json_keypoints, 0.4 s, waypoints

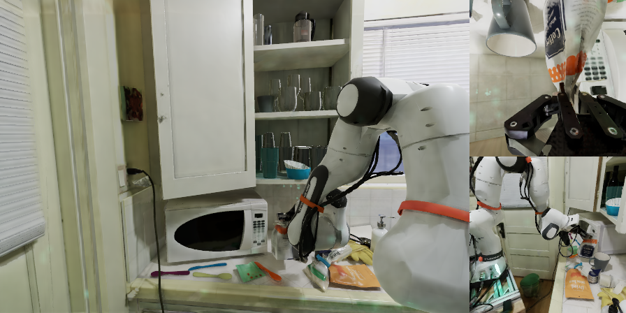R 584 -201 203, 83 -22 -51, 29 95 7, 13. Camera -74 448 563, 85 -52 -9, -53 -85 -2
{"arm": {"points": [484.0, -175.4, 263.6, 579.2, -217.3, 201.5, 588.8, -185.6, 203.8]}}

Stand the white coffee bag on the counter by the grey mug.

{"arm": {"points": [551.5, -218.7, 235.6, 652.6, -255.9, 181.9, 658.3, -236.8, 183.1]}}
